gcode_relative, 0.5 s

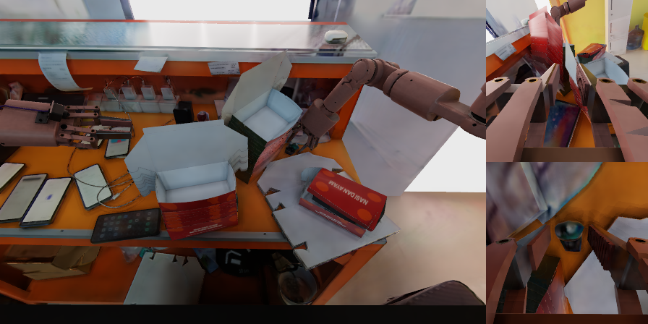R 670 -182 28, 25 29 -92, -66 -65 -38, 46. L 444 252 276, 24 -93 -27, -94 -16 -30, 22. Base. Head 0 46. Camera 58 0 575, 69 0 -72, 0 -100 0

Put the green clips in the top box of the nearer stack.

T1 G91 G1 X2.0 Y1.7 Z-4.1 A0.0 B0.0 C0.0 S45.6
T2 G91 G1 X0.0 Y0.0 Z0.0 A0.0 B0.0 C0.0 S22.6
